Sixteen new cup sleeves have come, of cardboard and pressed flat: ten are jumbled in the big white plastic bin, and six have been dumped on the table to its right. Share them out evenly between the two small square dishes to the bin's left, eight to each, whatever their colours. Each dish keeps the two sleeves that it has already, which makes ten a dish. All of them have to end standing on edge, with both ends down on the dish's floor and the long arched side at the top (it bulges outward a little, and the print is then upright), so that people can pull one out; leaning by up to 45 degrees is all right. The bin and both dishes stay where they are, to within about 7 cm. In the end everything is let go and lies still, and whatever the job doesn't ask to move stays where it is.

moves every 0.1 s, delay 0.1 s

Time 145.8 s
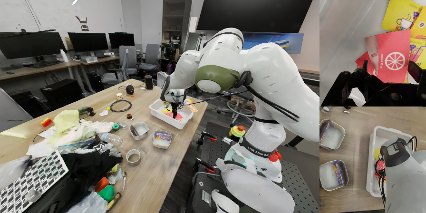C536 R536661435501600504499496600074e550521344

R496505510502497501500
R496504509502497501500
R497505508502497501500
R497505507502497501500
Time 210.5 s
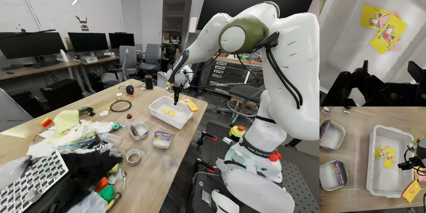C536 R535636448497600499526502597074e571500360

R478532516501548495500
R484524514501536496500
R491514512501522497500
R495506510500513498500
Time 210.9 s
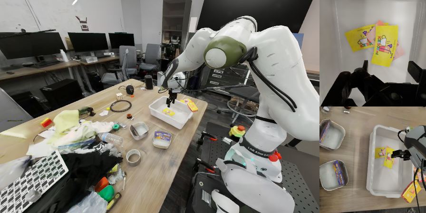C536 R529645450499600499563501577074e562509361

R498501508500507498500
R499499506500504498500
R500499505500503498500
R500500504501503498500
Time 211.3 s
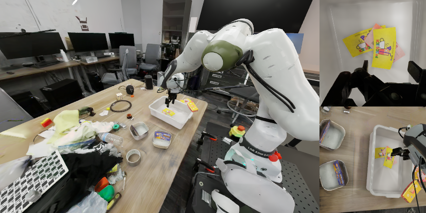C536 R529644451499600499566501575074e561511361

R500501504
R500502502
R500502501
hold
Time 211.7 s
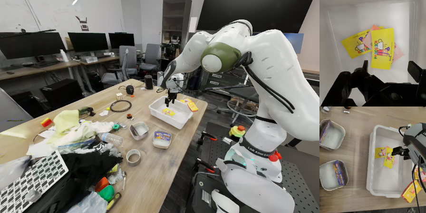C536 R529645452501600500567500574074e560512360

hold
hold
hold
hold
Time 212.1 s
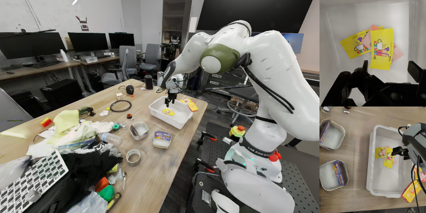C536 R529645452501600500567499574074e560512360

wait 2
R499504499
R499509499
R498522499499499502500
R498534500
R498545503499498502500
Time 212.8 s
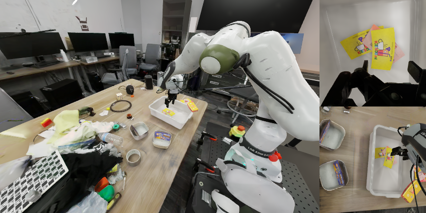C536 R528650451500600498568502573074e559515362

R498550507
R498545508501498502500
R497538509501498502500
R496526508502498502500
